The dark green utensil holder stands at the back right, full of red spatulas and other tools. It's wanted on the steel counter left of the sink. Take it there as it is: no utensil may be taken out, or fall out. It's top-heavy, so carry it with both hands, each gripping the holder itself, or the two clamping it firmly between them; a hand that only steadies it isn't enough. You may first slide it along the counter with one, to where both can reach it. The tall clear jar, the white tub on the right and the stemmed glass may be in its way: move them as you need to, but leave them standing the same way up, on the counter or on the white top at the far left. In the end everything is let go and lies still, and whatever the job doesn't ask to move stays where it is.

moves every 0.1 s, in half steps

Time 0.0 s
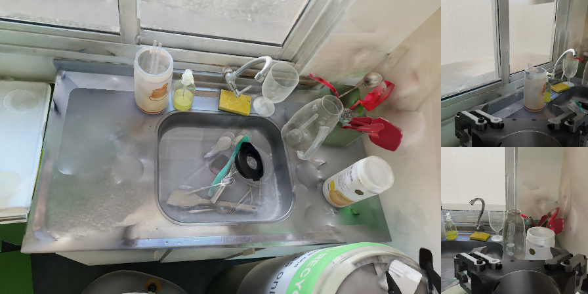C562 R634639264487526596599500514103e589659130 L420641322560527575578502437104e387649180

L537502504500502500500
L573502508500506500500
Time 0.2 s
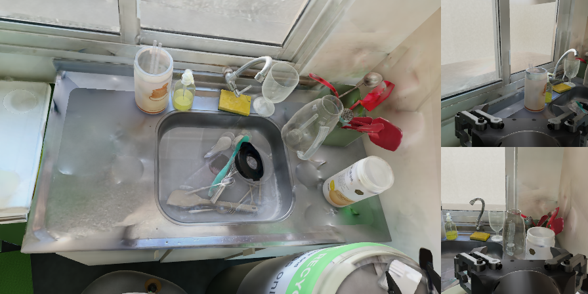C562 R634639264487526596599500514103e589659130 L423642323560527575578502437104e387648181

L619504509498512501500e479464514
L635504512499514502500e469450524
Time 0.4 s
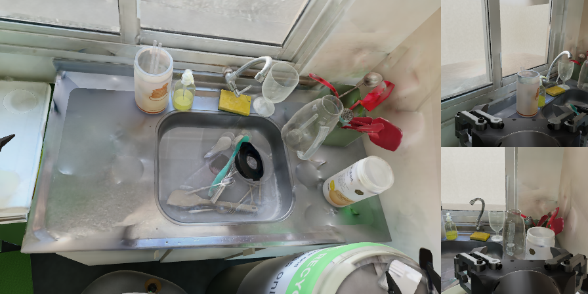C562 R634639264487526596599500514103e589659130 L435641325562527573576501435104e385646183

L647512509497516503500
L645508509498514501500
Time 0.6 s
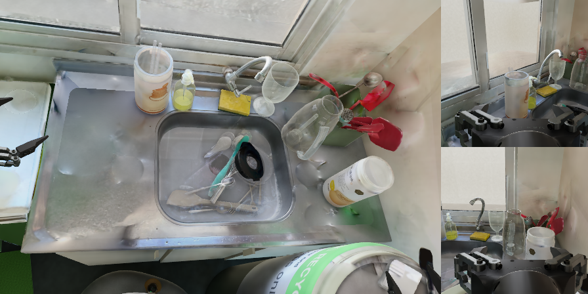C562 R634639264487526596599500514103e589659130 L448642327565528570573501432104e381642188

L640508507498514501500e457462567
L633504505499514502500e455452580
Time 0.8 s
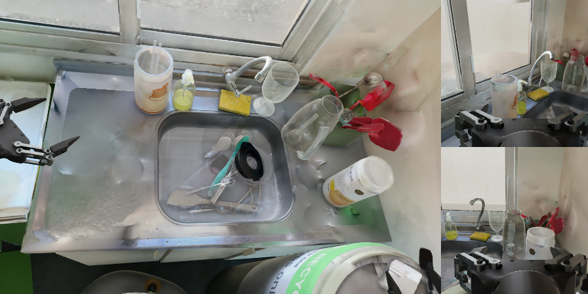C562 R634639264487526596599500514103e589659130 L462642329568528568570501429104e376639196

L633510505497512503500
L640508507499512502500
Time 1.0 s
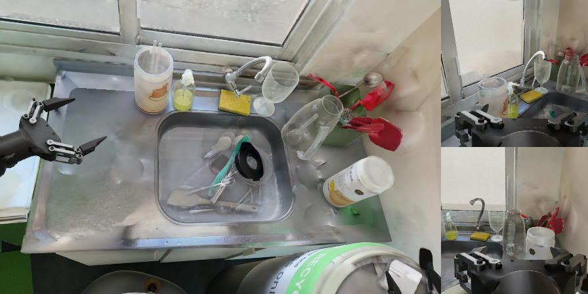C562 R634639264487526596599500514103e589659130 L475643330570529565568502427104e372636208

L641510504499514502500
L639506505498516501500
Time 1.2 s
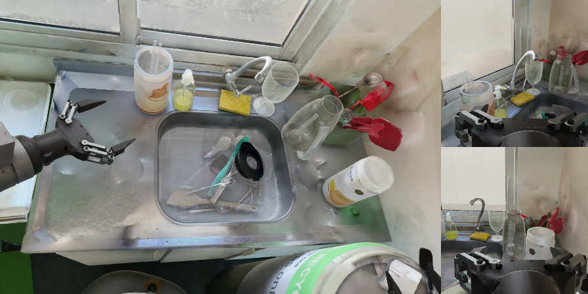C562 R634639264487526596599500514103e589659130 L489644331572530562565502424104e369633224

L638506507498514501500
L636506510498512501500
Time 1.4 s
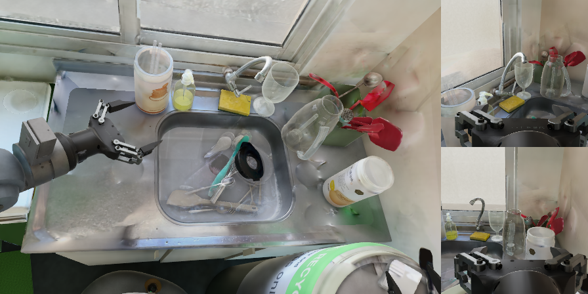C562 R634639264487526596599500514103e589659130 L503644332575530559561501421104e369630243

L633506511498512501500
L631508513497512503500
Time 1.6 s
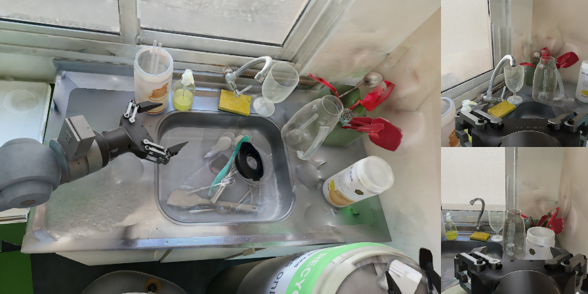C562 R634639264487526596599500514103e589659130 L514644333577530556559501419104e372627258

L632508515497512503500
L630506518498510501500
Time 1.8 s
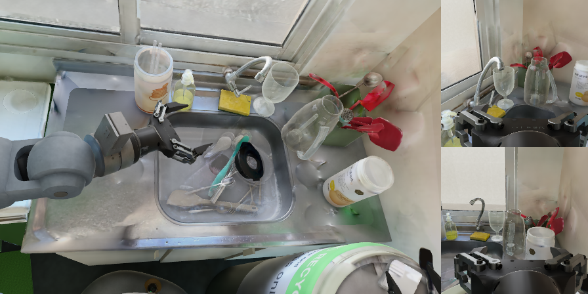C562 R634639264487526596599500514103e589659130 L531645335579532552554501416104e382624279

L629508520498510501500
L631510520496510501500
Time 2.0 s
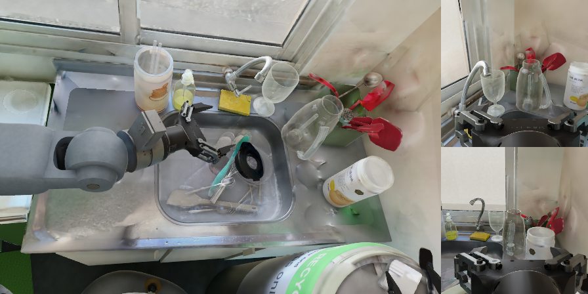C562 R634639264487526596599500514103e589659130 L545645336582533548550501414104e393622293

L628508525496510501500e614500602
L627508529498510501500e617504586
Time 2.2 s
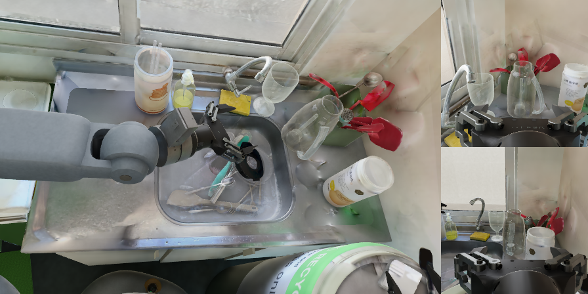C562 R634639264487526596599500514103e589659130 L555646337583533545547500412104e402621301

L619508542498506501500
L612508548500504500500
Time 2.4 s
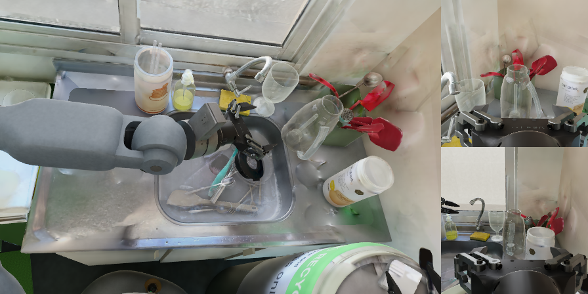C562 R634639264487526596599500514103e589659130 L571646341585534541544500410104e417621310

L610512561500504500500
L612516569498504501500
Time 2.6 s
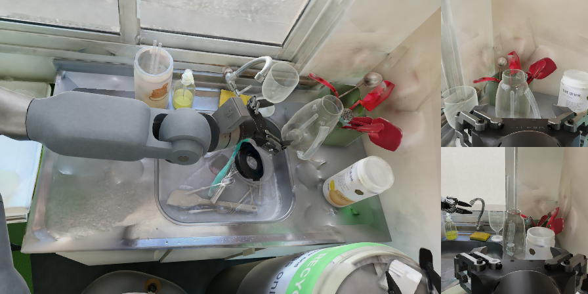C562 R634639264487526596599500514103e589659130 L583648345586533539541500409104e428621314

L609516580498502501500
L609516580500502500500
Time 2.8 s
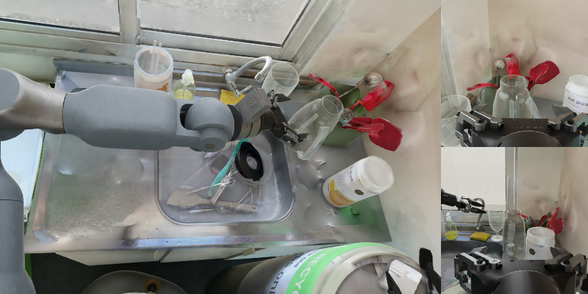C562 R634639264487526596599500514103e589659130 L595649352587534537539500408104e439622317

L586516571
L565512558500500500500
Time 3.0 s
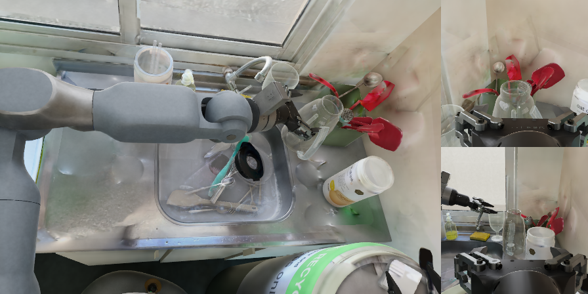C562 R634639264487526596599500514103e589659130 L604650357587534536538500408104e448622319

L531506535
L506504519
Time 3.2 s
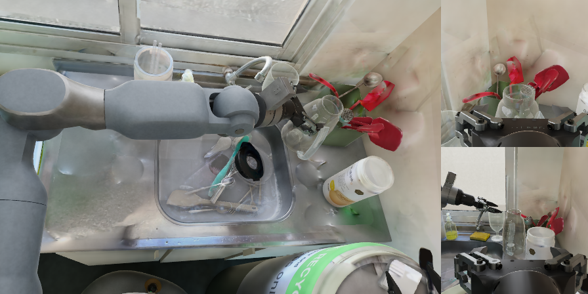C562 R634639264487526596599500514103e589659130 L606650360587533536538500408104e451622319

L497504505
L499504502
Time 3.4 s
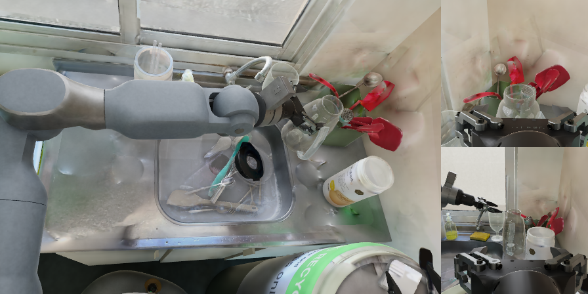C562 R634639264487526596599500514103e589659130 L606650360587533536539500408104e451622319

L501504502
L501504502
hold
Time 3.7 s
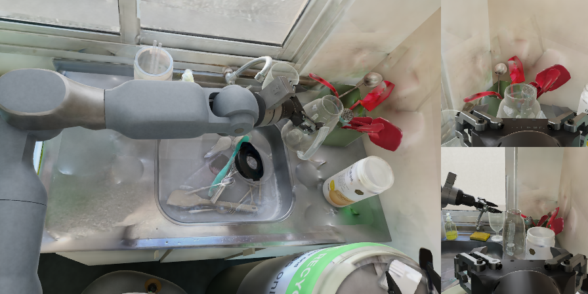C562 R634639264487526596599500514103e589659130 L606650361587534537539500408104e451622319

hold
hold
L516506506
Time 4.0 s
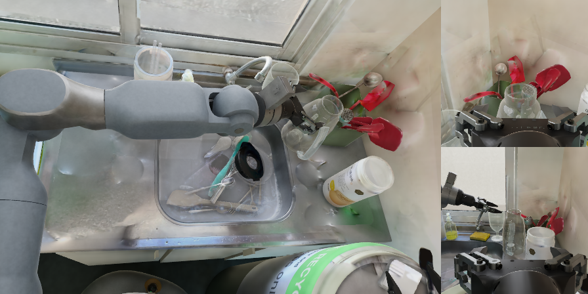C562 R634639264487526596599500514103e589659130 L607651361587533537539500408104e452623319

L533514513
L550522521
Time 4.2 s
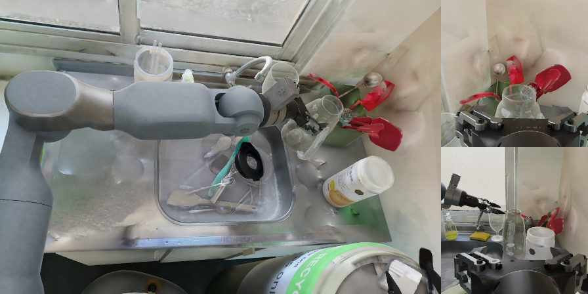C562 R634639264487526596599500514103e589659130 L611652362587533536538500408104e456623319

L557524529
L548520529
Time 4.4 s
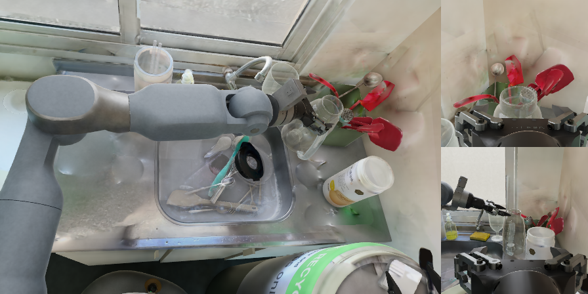C562 R634639264487526596599500514103e589659130 L616654363587533536538500407104e461624319

L538516528
L526512524
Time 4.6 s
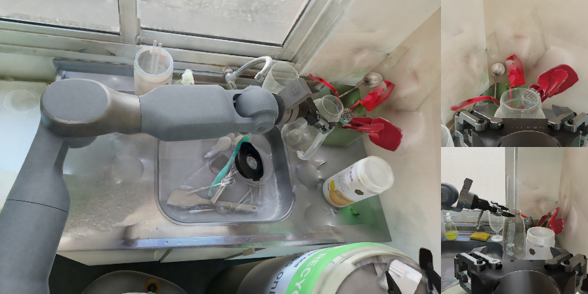C562 R634639264487526596599500514103e589659130 L620656366587533536538500408104e467625318

L521510515
L511504507
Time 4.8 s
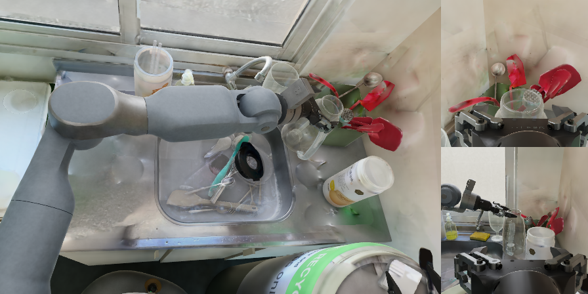C562 R634639264487526596599500514103e589659130 L622657367587534536539500408104e469626318

L503502503
hold
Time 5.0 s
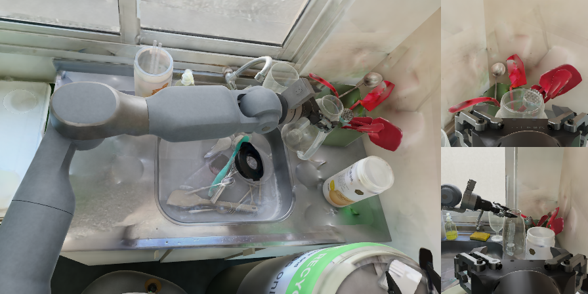C562 R634639264487526596599500514103e589659130 L622657367587534537539500408104e469626318

hold
hold
L500500500500500500460
